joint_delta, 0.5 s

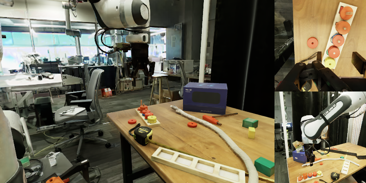R joints -12 9 35 -122 -5 129 127, 515 217 159, -1 3 -100, 98 -20 -1, 53. Camera 53 -316 276, 63 75 -21, 76 -65 -3

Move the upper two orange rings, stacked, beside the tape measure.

R536580475569435493635499
